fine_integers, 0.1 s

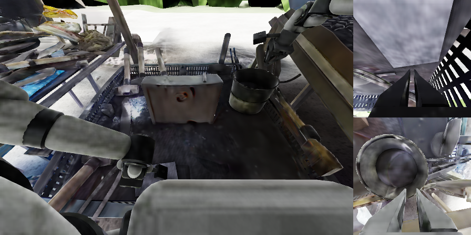R 625 -335 739, 28 3 -96, 93 -24 27, 23. L 216 229 491, -1 34 -94, -100 1 1, 8. Base. Camera 66 60 977, 68 1 -73, 1 -100 -1
62467,-33497,73944,23305,18352,3637,2294,21630,22932,49131,-20293,20490,3666,845,0,0,0

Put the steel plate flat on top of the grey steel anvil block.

62483,-33515,73960,23299,18341,3649,2358,21193,22955,48770,-20391,20517,3784,834,0,0,5
